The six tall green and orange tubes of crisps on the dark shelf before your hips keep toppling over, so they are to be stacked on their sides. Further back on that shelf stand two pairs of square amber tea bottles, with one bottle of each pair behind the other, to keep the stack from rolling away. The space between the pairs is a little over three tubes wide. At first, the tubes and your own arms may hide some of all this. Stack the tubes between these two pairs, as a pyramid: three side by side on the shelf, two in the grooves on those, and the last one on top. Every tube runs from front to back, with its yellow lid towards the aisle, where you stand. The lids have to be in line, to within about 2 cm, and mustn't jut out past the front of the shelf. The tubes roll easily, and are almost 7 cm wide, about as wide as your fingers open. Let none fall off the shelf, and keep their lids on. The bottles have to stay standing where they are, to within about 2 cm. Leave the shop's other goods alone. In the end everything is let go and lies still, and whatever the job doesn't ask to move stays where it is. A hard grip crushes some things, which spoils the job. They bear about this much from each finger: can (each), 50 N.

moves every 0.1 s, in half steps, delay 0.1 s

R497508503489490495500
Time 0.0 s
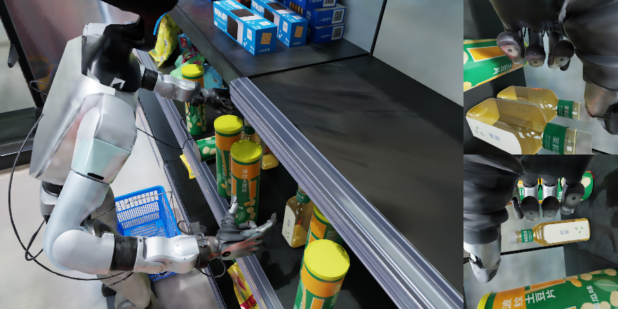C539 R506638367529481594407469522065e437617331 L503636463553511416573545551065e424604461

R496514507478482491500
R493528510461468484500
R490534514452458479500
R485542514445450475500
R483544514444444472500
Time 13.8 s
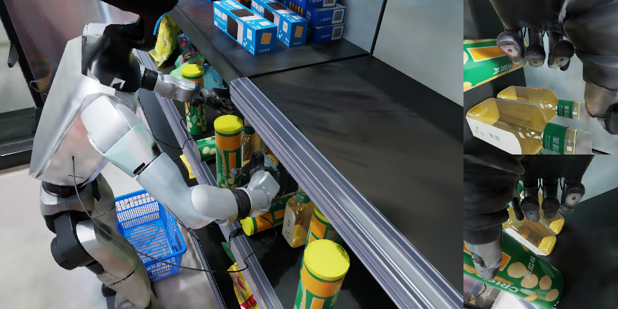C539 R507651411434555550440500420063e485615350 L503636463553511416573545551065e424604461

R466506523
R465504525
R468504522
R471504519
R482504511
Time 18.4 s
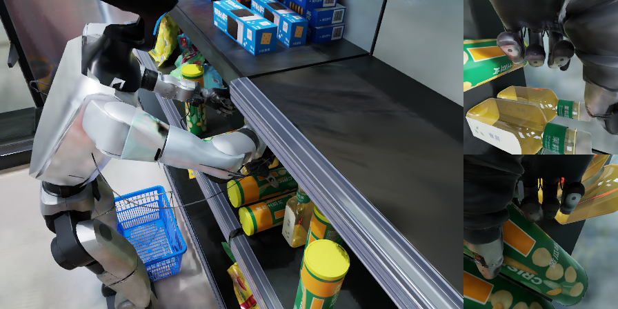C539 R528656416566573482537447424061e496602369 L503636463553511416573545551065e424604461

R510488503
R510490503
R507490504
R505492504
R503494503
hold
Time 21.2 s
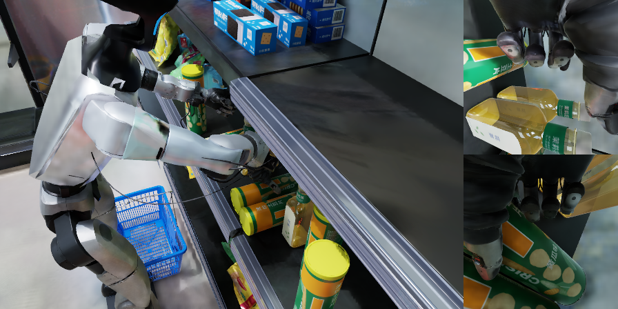C539 R530662416569570481534446423062e495603372 L503636463553511416573545551065e423604461

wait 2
R484484504 L476508497504494499500
R470468508 L452514494511488499500
R457456512506502508500 L417518485519482499500
R457450512509504511500 L399516480523480499500
R456446493519518527500 L382514481525476499500
R454442478526528537500 L377510486527474500500
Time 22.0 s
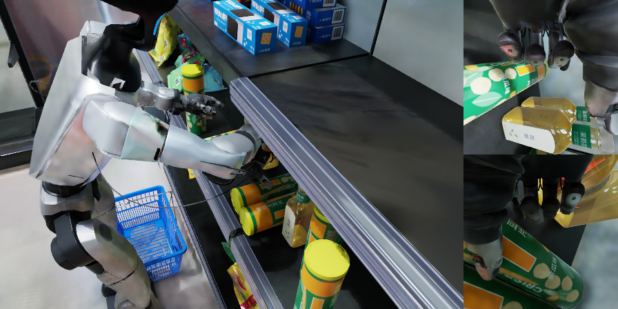C539 R523657415565574480534449421062e496601366 L486641463563521426563541566065e410602457

R455444455534540552500 L373506499528474504500
R451450441538546560500 L371506511529474507500
R456456424538552562500 L377504534530472511500
R458460418538554562500 L379504555531470514500
R464466412536558559500 L392504582533470516500
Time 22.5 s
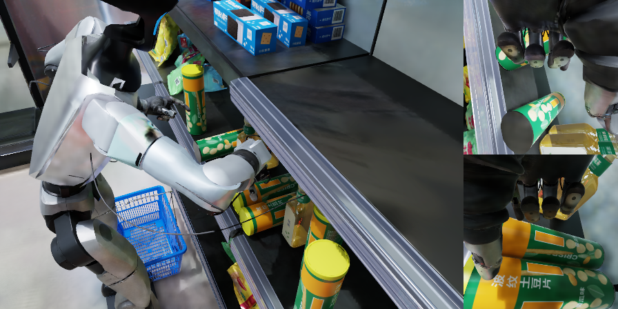C539 R516650396524595481516477404062e492598345 L457643467576539448544528586065e395595447

R468470405535562557500 L401504600532470518500
R474474398532566554500 L422502614532470518500
R478478393529568550500 L434502622532468520500
R483482390526572545500 L470500612528472519500
R485486383522576544500 L496500597524474518500
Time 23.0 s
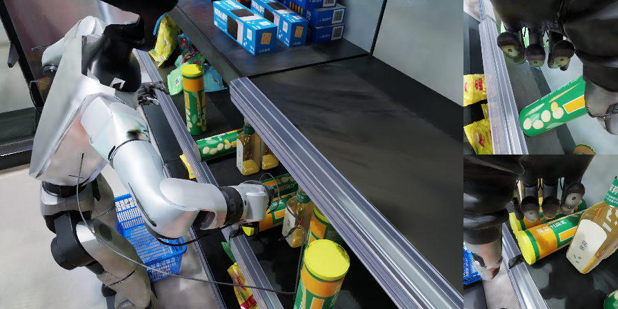C539 R509648368479598500471494405062e480590327 L442643489579557476523509597065e395594447

R488486381521580540500 L516504563515482513500
R491488378519584535500 L521506540509486511500
R494488375514586529500 L508506521506492508500
R497486372511588526500 L497502510502496507500
R504484370509590519500 L488502505501496504500
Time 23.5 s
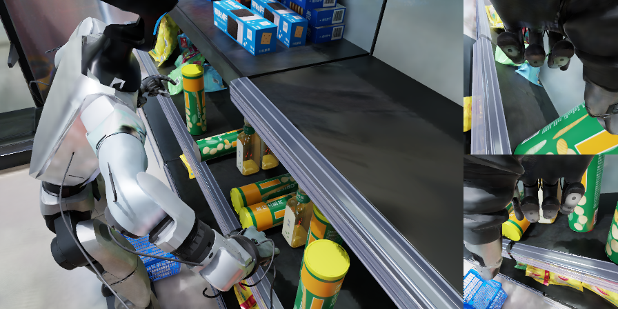C539 R503647342461586532423489437062e472583322 L447643500577562489514500599065e399596452

R511482367507592512500 L487504502
R531478369506594502500 L489502503
R548476370504594493500 L489504503
R577474390510586482500 L489504503
R597470406513580472500 L493502502
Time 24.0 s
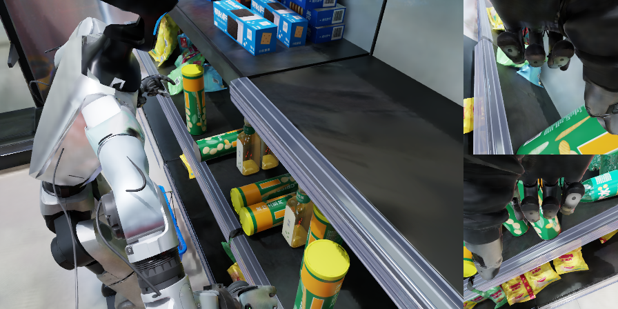C539 R505646319485580559401484497062e471586322 L447643500577563490513500599065e399596452

R606468440516562469500 L496502501
R597470463517550472500
R577478486515532479500
R561482493511522485500
R532488491502512492500
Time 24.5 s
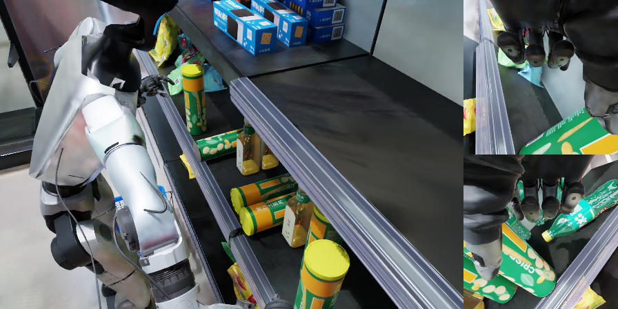C539 R524643315523567570406498533063e473594323 L446643501576564490512500599065e399596452

R511490485497508495500
R499492481494504498500
R497492482494502500500
R499490483494502498500
R498492485
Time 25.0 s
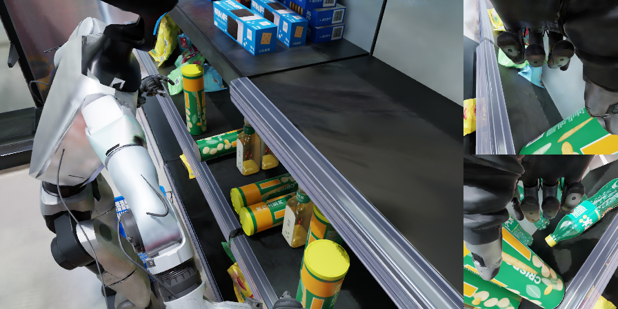C539 R527643315527565571407500536063e474595324 L446643501576564490512500599065e399596452

R500492485
R500496492
R499498496
hold
hold
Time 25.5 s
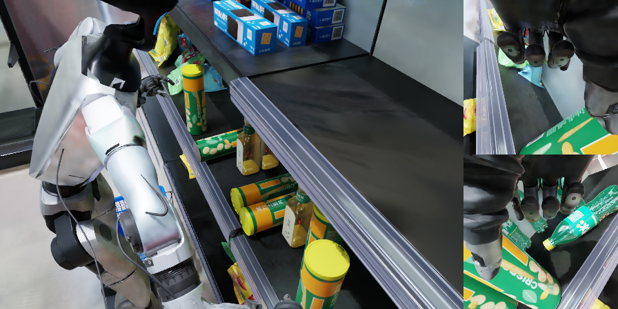C539 R527642313528566569407501537063e474594324 L446643501576564490512500599065e399596452

hold
R508502521499502502500
R518504543499502504500
R513514552500500508500
R504526549497498511500
R505518539498498508500
R508508536
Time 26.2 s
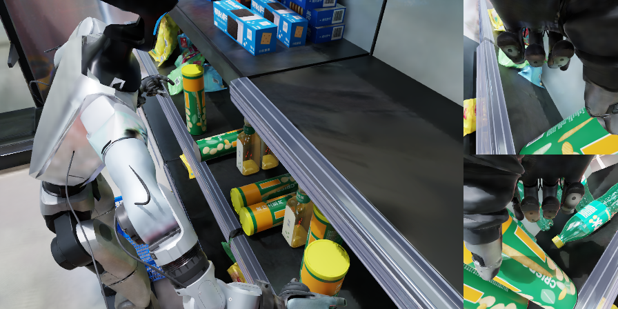C539 R531642321529567569408500538063e475589323 L446643501576564490512500599065e399596452

R506504523
R505500512
R504500507
R504498507
R504498507501498498476
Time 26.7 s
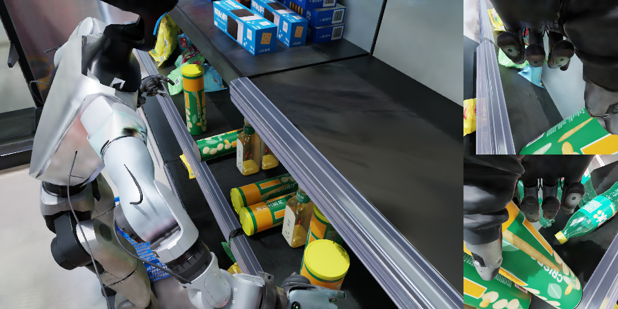C539 R531642324528568568408499538063e474587323 L446643501576564491512500599065e399596452

R502498507501498498476
R502500507501498498482
R503500505501498498482
R501500502502500499482
hold
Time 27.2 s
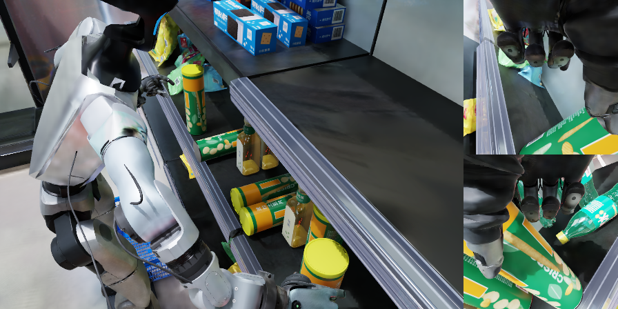C539 R532642324528568568407500538060e475587323 L446643501576564491512500599065e399596452

hold
hold
hold
R497484503500496500490
R493470504498494499490
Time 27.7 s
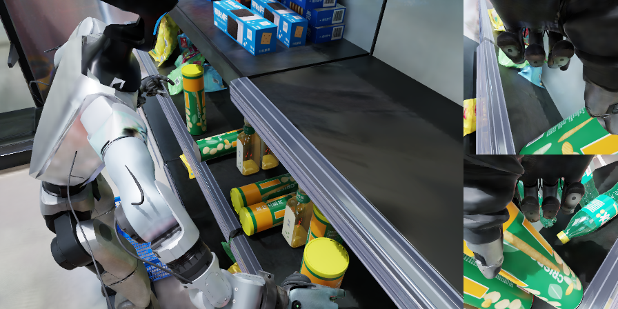C539 R532642324528567569407500538060e474587323 L446643501576564491512500599065e399596452

R476458518496480499490
R463454526497470497490
R443454550495450494490
R432452571497434491490
R427454589497426489490
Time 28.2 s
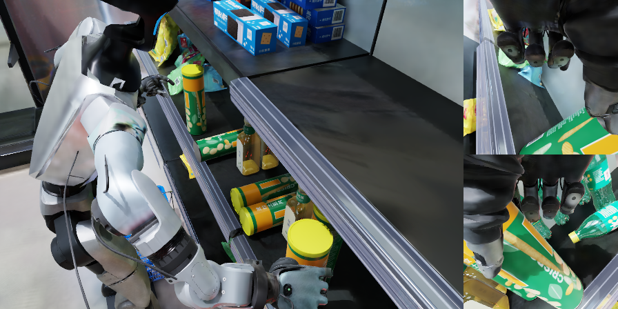C539 R524634328514569571402502518060e469581321 L446643501576564491512500599065e399596452

R429456598498422487490
R435458606499424483490
R438458607500424479490
R442460608501426475490
R446460609500428473490
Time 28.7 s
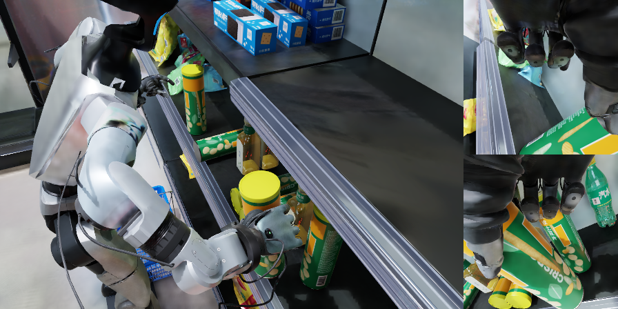C539 R512625347482571569408513463060e466577320 L446643501576564491512500599065e399596452

R448464610497430468490
R450466610496430465490
R456476610496434459490
R461482609495436455490
R473494605491442447490
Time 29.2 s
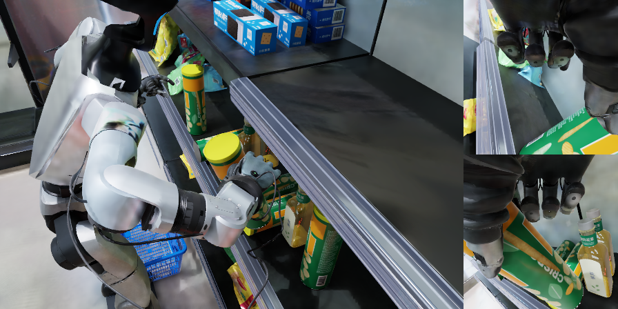C539 R504620369468579552443528423060e468579321 L446643501576564491512500599065e399596452

R482500601490446443490
R494508594490454436490
R504514589489458432490
R514522584489464428490
R521524584489466426490
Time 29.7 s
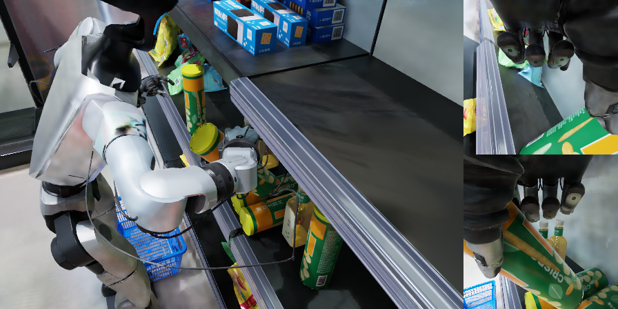C539 R502622391486593534491533406060e478585326 L446643501576564491512500599065e399596452

R526534579487472425490e546554547
R531536578488474423490e542562555
R537542578488476421490
R552540578490478415490
R543558572487482425490
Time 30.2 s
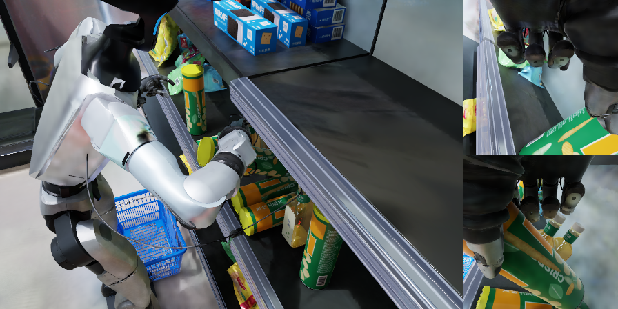C539 R506633408526594523528516405060e489597338 L446643501576564491512500599065e399596452

R535570563485486431490
R528564552488490444490
R526554545491492455490
R521540535493494467490
R515530532495494474490
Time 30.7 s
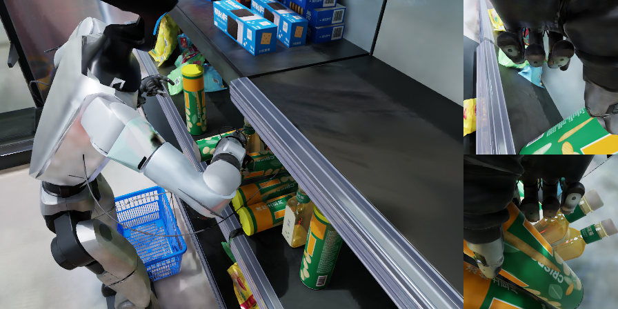C539 R510649420558580516539490409060e491607351 L446643501576564491512500599065e399596452

R512508522501496484490
R509490517505498489490
R505480518508496494490
R503478518508496494490
R503478518508498494490
